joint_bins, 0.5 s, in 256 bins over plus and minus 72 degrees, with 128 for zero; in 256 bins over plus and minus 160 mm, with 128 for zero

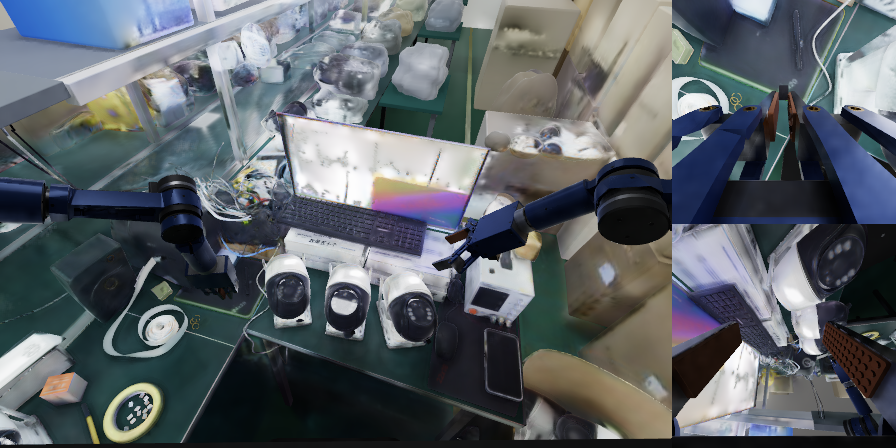R joints -12 15 -123 -94 -31 4, 463 -235 277, 31 49 -82, -85 52 -1, 75. L joints 16 53 -87 112 -62 103, 470 266 116, 26 7 -96, 12 -99 -4, 9. Torso joints 169. Base. Camera 22 -2 803, 71 -1 -70, -1 -100 0

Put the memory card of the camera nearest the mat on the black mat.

128 128 128 128 128 128 255 143 125 161 107 152 180 12 128 128 128 128
